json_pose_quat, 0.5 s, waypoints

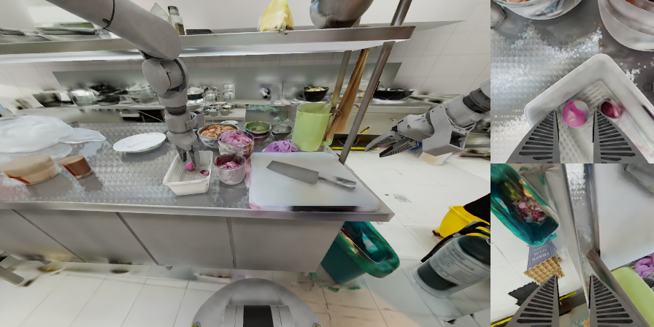R 536 -472 941, 58 13 -81, 22 93 30, 51. L 553 270 890, 27 15 -95, -43 -86 -26, 60. Base. Camera 46 25 1209, 84 2 -54, 1 -100 -2
{"right": {"position": [0.536, -0.472, 0.941], "rotation": [0.288, 0.149, 0.939, 0.113], "gripper": 0.051}, "left": {"position": [0.553, 0.270, 0.890], "rotation": [0.106, -0.958, 0.239, -0.117], "gripper": 0.060}, "base": [0.000, 0.000, 0.000]}

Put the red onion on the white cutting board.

{"right": {"rotation": [0.288, 0.150, 0.939, 0.113], "gripper": 0.052}, "left": {"position": [0.558, 0.274, 0.871], "rotation": [0.107, -0.958, 0.240, -0.115], "gripper": 0.055}}
